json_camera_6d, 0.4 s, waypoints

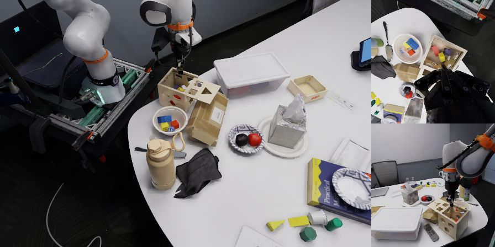R -22 -227 998, -1 62 78, 7 -78 62, 0. Camera 834, 0 -62 -79
{"arm": {"position": [-0.022, -0.227, 0.998], "rotation": [-0.998, -0.058, 0.037, 0.068, -0.783, 0.618], "gripper": 0.000}}

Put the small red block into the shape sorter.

{"arm": {"position": [-0.027, -0.213, 0.978], "rotation": [-0.999, 0.003, 0.035, 0.019, -0.799, 0.601], "gripper": 0.038}}
